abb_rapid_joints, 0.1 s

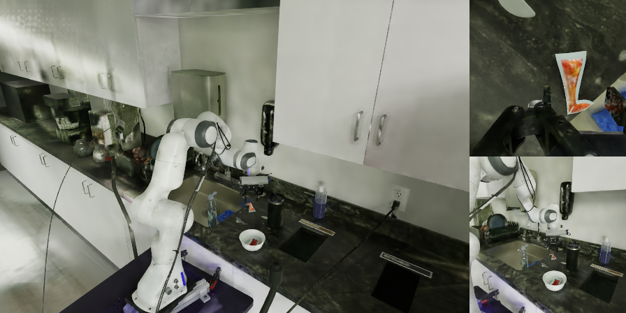R joints 9 24 -11 -113 4 135 -42, 605 -22 197, -3 -3 -100, -60 80 -1, 60. Camera -609 -746 1048, 76 52 -38, 57 -82 0
MoveAbsJ [8.6,24.0,-10.5,-113.4,4.0,135.3,-41.5], vmax, fine, tool0;
g_MoveTo 59.5;

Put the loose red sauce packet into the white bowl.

MoveAbsJ [8.4,28.0,-10.1,-112.7,4.8,138.7,-41.9], vmax, fine, tool0;
g_MoveTo 59.6;
